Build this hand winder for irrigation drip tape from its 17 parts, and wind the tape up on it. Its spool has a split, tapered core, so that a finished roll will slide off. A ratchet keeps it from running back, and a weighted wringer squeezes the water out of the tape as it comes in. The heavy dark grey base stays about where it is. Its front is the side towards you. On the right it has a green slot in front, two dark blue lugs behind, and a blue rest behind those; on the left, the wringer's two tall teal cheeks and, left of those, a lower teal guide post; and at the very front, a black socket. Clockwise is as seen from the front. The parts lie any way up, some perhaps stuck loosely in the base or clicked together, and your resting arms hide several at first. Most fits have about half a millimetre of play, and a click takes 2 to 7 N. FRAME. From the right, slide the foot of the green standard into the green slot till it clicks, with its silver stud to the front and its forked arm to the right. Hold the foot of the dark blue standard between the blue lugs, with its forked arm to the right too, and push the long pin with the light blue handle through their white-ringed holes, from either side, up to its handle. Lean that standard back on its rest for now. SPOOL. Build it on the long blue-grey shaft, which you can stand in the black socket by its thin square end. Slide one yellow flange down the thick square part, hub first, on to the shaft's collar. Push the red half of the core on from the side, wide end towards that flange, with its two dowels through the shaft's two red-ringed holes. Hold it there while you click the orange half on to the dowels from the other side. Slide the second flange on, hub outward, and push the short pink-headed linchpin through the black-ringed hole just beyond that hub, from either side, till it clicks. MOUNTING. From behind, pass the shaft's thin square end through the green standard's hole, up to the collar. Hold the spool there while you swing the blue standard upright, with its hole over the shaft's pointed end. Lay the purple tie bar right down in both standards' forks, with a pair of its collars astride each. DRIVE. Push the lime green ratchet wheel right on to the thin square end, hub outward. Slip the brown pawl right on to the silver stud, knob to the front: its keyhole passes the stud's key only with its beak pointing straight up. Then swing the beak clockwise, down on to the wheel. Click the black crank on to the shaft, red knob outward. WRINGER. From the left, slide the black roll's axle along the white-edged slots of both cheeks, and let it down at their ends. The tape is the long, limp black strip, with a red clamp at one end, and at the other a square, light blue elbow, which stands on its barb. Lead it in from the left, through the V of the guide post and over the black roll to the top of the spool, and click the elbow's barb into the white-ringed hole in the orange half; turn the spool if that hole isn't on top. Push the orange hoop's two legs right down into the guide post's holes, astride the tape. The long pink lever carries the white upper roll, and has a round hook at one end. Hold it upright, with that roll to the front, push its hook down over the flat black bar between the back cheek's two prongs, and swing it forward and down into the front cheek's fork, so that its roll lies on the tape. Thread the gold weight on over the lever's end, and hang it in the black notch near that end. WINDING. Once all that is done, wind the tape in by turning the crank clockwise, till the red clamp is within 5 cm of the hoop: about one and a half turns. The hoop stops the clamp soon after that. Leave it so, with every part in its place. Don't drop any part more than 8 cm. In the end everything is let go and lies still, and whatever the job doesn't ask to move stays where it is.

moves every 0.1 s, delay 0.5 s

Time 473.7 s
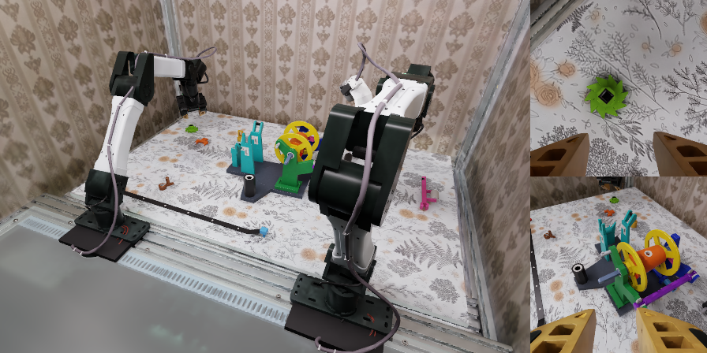C535 R543588417443544570578501562027 L434632536487585551593492537045

L489510497497496506500
L489510497497496506500
L491510497498497505500
L494507497498498503500
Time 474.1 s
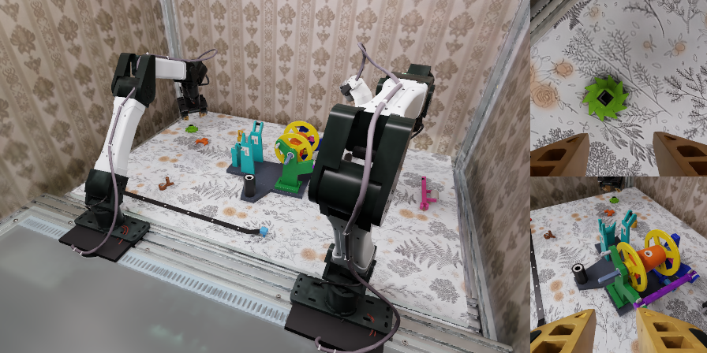C535 R543588417443544570578501562027 L434634537486586550592493538045

L496504498
L498504497
L499503498
L500503498
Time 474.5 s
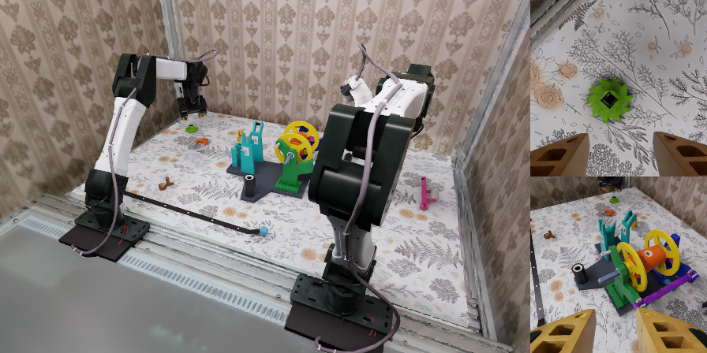C535 R543588417443544570578501562027 L433635537483586549592496539045

L500503499
L501502498
L500503498
L500502499
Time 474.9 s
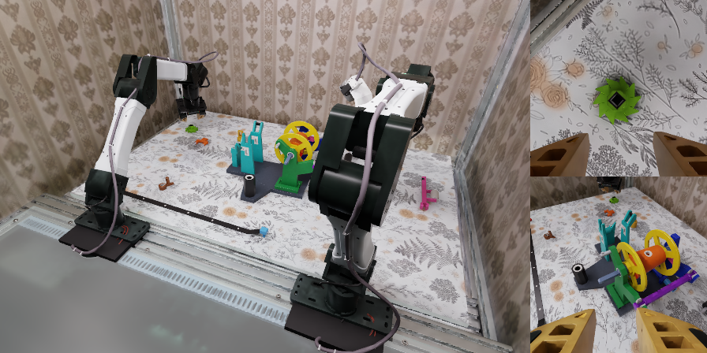C535 R543588417444544570578501562027 L432636537481586548591498541045

L500502499
L501502499
L501502499
L501502499
L501502499
L501502499
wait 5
L500502502
L500504504501500500500
L500506506
L500503507
L500502509503501499500
L499499511504501499500
L499498512505501499500
L499500514505500499500
